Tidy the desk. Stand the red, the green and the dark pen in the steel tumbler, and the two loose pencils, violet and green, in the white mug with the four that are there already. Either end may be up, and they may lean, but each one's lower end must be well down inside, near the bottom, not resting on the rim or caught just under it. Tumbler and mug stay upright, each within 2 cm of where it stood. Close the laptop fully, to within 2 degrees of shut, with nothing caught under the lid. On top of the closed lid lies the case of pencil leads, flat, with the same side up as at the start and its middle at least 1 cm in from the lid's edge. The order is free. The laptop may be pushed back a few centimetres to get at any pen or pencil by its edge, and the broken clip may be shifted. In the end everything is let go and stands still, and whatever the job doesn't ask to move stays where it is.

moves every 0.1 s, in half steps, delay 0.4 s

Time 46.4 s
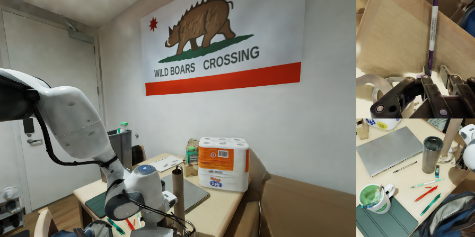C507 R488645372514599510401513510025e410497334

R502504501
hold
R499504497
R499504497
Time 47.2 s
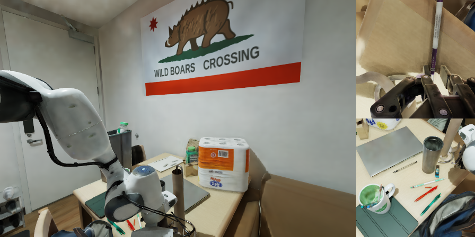C507 R489645373516598511402515510025e410498334

R497504496
R497504496500500500475
R497504496500500500475
R497504496500500500478
R499504497500500500489
R499502497500500500494
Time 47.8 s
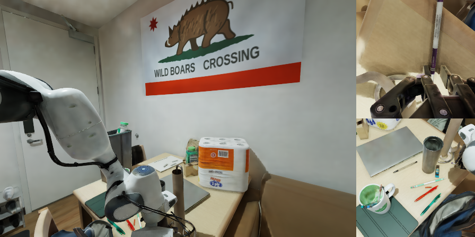C507 R489645373517598511402515510022e410498334

R499502497500502500494
R499482497499502502494
R498464499
R492446498499498502494
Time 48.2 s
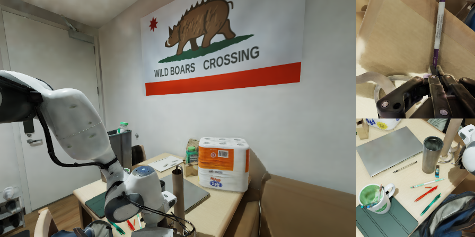C507 R489646372517598511402516509006e410498334

R488426498
R467408499499490506494
R445396498497482510494
R412384500494468512494
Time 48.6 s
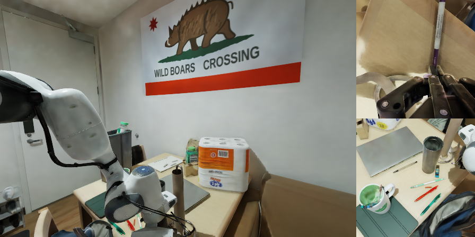C507 R489645372517598511402516510006e410497334

R389378497492458516494
R371370501492452516494
R395396498494464512494
R392394501495462513494
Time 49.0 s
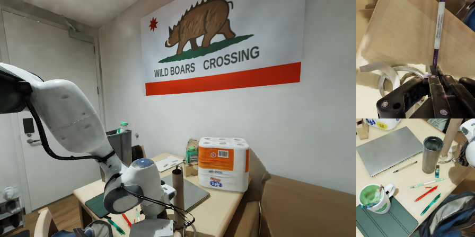C507 R487636373515598511401515504006e404491332

R387392514503460515494
R379380530511458517494
R379370548519458519494
R406396535515468514494
